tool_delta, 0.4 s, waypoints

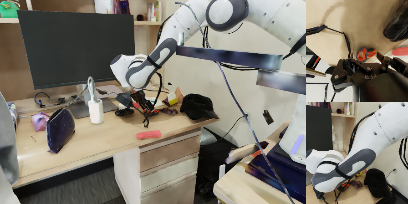R -20 429 941, 42 87 26, -56 2 83, 87. Camera 446, 0 37 93, 100 0 0

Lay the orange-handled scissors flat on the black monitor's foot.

R504506502498501500500
